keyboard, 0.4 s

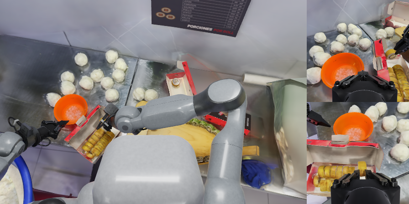R -229 1140 441, -45 85 28, 54 0 84, 15. L -391 1107 431, 46 64 61, 80 0 -60, 0. Camera 1253, -1 90 43, 100 1 0

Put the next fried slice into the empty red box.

R> d1 r21 x1
